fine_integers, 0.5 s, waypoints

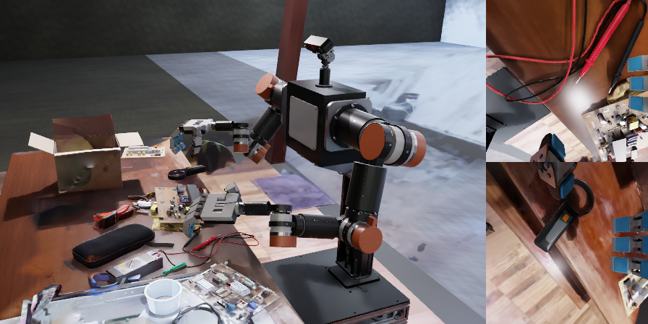R 518 -432 108, 0 0 -100, -32 95 0, 82, tips -101 -51 144, -127 -151 145, -100 -168 142, -70 -182 139. L 563 185 62, -38 -33 -86, 92 -20 -33, 125, tips -103 41 146, -145 186 137, -117 205 135, -85 218 135. Base. Head 0 40. Camera 1057 1641 838, -34 -87 -34, -93 36 0
51804,-43189,10843,5061,-30998,2,8213,-10107,-5113,14388,-12679,-15101,14496,-9952,-16830,14217,-6988,-18169,13936,56323,18511,6227,22874,19850,-8169,12473,-10323,4103,14598,-14472,18619,13711,-11666,20505,13518,-8488,21751,13458,0,0,0,5,6976

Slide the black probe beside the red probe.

51832,-43197,10826,5063,-30997,1,8415,-10109,-5121,14384,-12679,-15100,14496,-9950,-16827,14217,-6971,-18142,13935,55940,18425,6196,22880,19859,-8170,12440,-10342,4067,14607,-14468,18612,13714,-11667,20506,13518,-8488,21751,13458,-4,0,-1,-1,6973
